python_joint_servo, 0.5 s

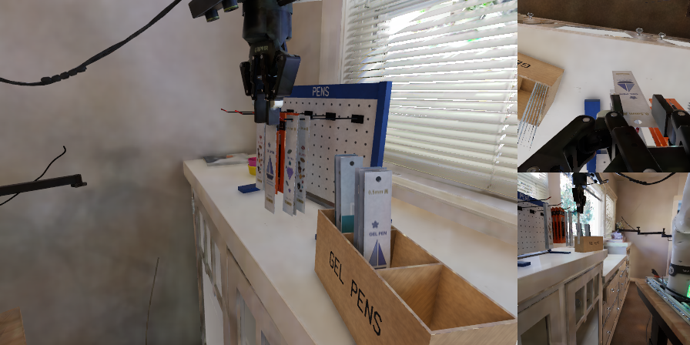R joints -21 -10 6 -112 0 102 -2, 492 -129 235, -1 0 -100, 22 98 0, 33. Camera 163 -463 272, 66 70 -27, 73 -68 0
arm.servo_j([-0.362, -0.182, 0.104, -1.949, 0.005, 1.778, -0.034])
arm.gripper.move(0.033)

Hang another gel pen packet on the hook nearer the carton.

arm.servo_j([-0.362, -0.153, 0.106, -1.916, 0.001, 1.775, -0.034])
arm.gripper.move(0.019)
